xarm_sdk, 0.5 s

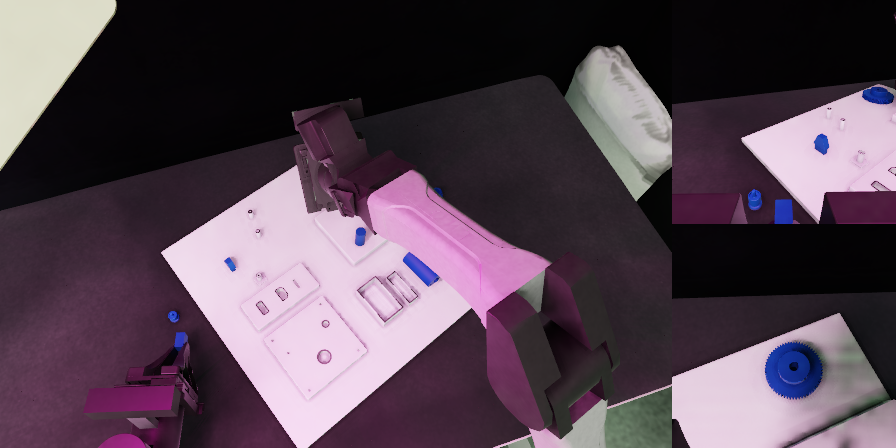R 544 -119 69, 67 -3 -74, -4 -100 -1, 50. L 377 159 52, 95 -28 -14, -28 -96 1, 10. Camera 144 8 757, 45 -15 -88, -31 -95 0
right.set_servo_cartesian([544.2, -118.7, 69.3, -179.5, -42.4, -2.8])
right.set_gripper_position(575)
left.set_servo_cartesian([376.8, 158.9, 51.6, 176.2, -81.9, -12.4])
left.set_gripper_position(112)

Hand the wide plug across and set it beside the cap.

right.set_servo_cartesian([597.5, -132.0, 51.1, -180.1, -44.0, 11.4])
right.set_gripper_position(572)
left.set_servo_cartesian([409.8, 231.5, 30.1, 178.2, -80.1, -1.0])
left.set_gripper_position(0)
